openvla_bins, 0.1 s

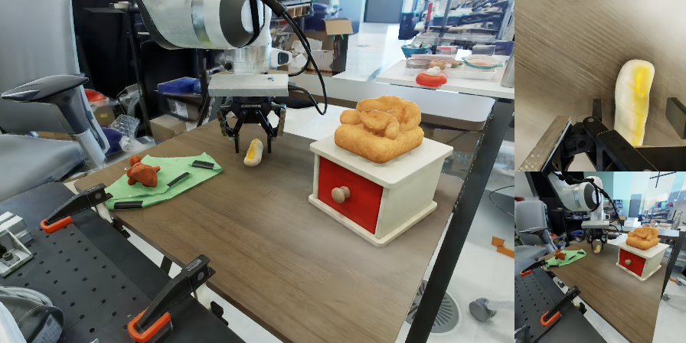R -8 -49 674, 4 86 51, -100 -1 10, 66. Camera 325, -5 -86 -51

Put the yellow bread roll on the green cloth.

128 128 128 128 128 128 178
